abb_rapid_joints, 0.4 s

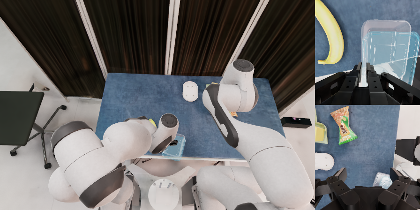R joints -1 -40 0 -153 -1 113 45, 336 -258 318, 1 -1 -100, -100 1 -1, 85. L joints -26 -10 -26 -166 -9 157 -72, 225 -11 100, 1 1 -100, -28 -96 -1, 9. Camera -108 41 1160, 48 0 -88, 1 -100 1
T_ROB_R: MoveAbsJ [-1.0,-40.4,0.3,-152.9,-0.7,113.2,45.1], vmax, fine, tool0;
T_ROB_R: g_MoveTo 84.9;
T_ROB_L: MoveAbsJ [-26.1,-10.4,-26.3,-166.2,-9.4,156.6,-72.2], vmax, fine, tool0;
T_ROB_L: g_MoveTo 9.0;

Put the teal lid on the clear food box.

T_ROB_L: MoveAbsJ [-26.3,-9.5,-26.4,-165.7,-10.4,156.8,-72.0], vmax, fine, tool0;
T_ROB_L: g_MoveTo 0.1;
